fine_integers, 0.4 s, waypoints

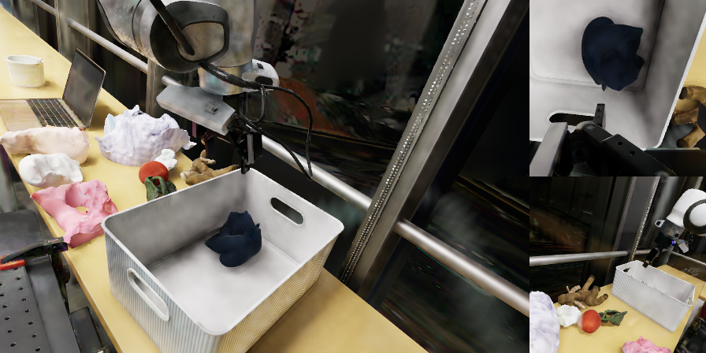R 644 56 232, 24 6 -97, -35 94 -3, 85. Camera 299 -412 538, 61 63 -48, 78 -59 22
64400,5588,23172,-5150,28454,196,8534

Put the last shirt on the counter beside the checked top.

68553,2101,16593,-5451,28308,684,8567
